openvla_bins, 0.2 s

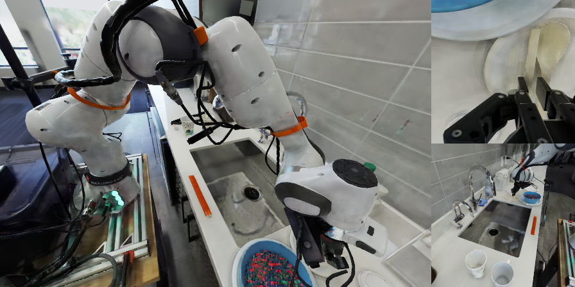R 321 327 495, 19 81 56, 0 -57 82, 19. Camera 746, 5 -82 -57

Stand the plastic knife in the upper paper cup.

128 131 130 128 128 128 56
